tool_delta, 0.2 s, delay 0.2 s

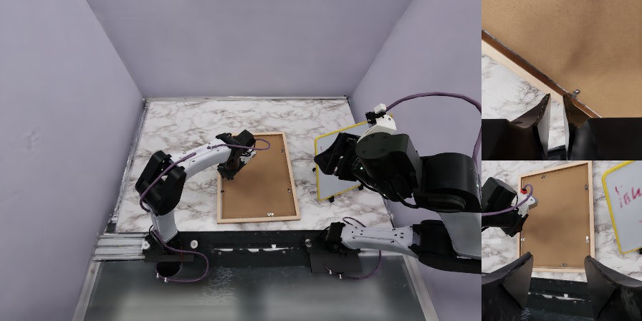R 229 466 269, -21 55 81, 94 33 3, 60. L -57 790 369, -1 99 16, 73 11 -67, 15. Camera 853, 0 87 49, 100 0 0

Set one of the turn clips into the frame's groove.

R500500500500500500501 L528460507508497455499
